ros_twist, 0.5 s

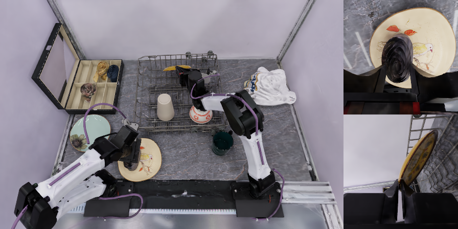R 553 9 145, 97 21 -15, -15 -2 -99, 5. L 137 222 58, 41 -7 -91, -17 -98 0, 47. Camera -171 9 950, 50 4 -87, 1 -100 -4

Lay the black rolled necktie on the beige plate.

right_twist: {linear: {x: -0.001, y: -0.001, z: 0.001}, angular: {x: 0.01, y: 0.00, z: 0.00}}
right_gripper: {position: 0.016}
left_twist: {linear: {x: 0.001, y: -0.001, z: 0.000}, angular: {x: 0.00, y: 0.00, z: 0.00}}
left_gripper: {position: 0.000}
